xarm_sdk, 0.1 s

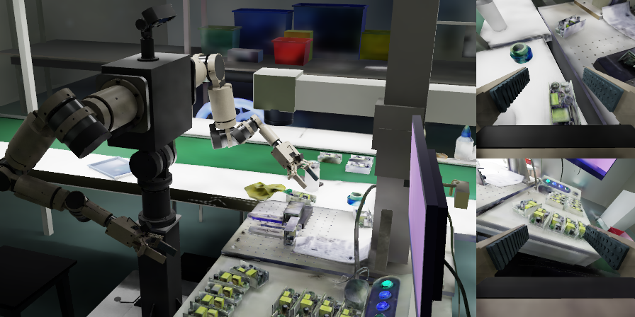R 286 -453 77, 93 -1 -38, 10 -95 29, 76. L 517 221 60, 75 -24 -61, -32 -95 -3, 74. Camera 898 -1615 833, -32 88 -34, 94 34 0
right.set_servo_cartesian([285.7, -452.7, 77.4, 142.4, -61.5, 40.4])
right.set_gripper_position(850)
left.set_servo_cartesian([517.2, 220.8, 60.2, -177.0, -52.2, -21.1])
left.set_gripper_position(829)

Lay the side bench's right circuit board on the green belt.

left.set_servo_cartesian([493.2, 219.3, 46.3, -179.5, -50.6, -14.2])
left.set_gripper_position(836)
